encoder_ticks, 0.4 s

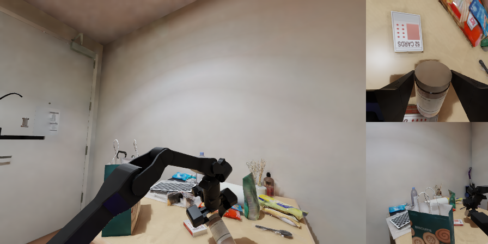R joints -23 141 127 -50 -13 -66, 547 -195 81, 48 4 -88, 64 -70 32, 55. Camera -38 -298 387, 92 37 10, 37 -93 3
1782,3654,3492,1477,1900,1292,55

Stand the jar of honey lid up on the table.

1775,3574,3422,1540,1909,1348,12
